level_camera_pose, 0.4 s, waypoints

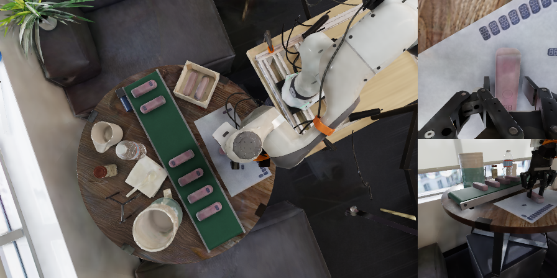R 89 939 31, 0 100 0, 2 0 -100, 45. Camera 963, 0 100 8, 100 0 0
R522735258500600500502500400045

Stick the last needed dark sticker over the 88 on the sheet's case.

R522727257500600500502500400044
